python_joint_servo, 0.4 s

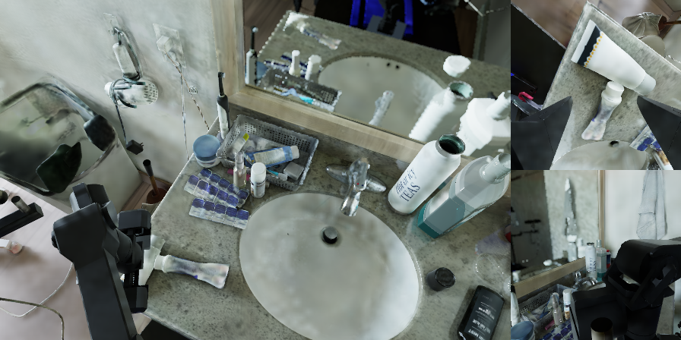R joints 53 108 101 -83 5 -67, 224 275 82, 7 -4 -100, 87 50 4, 78. Camera 153 1 755, 47 21 -86, 40 -92 0
arm.servo_j([0.929, 1.887, 1.769, -1.444, 0.079, -1.163])
arm.gripper.move(0.078)

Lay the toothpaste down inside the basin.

arm.servo_j([0.966, 1.990, 1.886, -1.511, 0.257, -0.776])
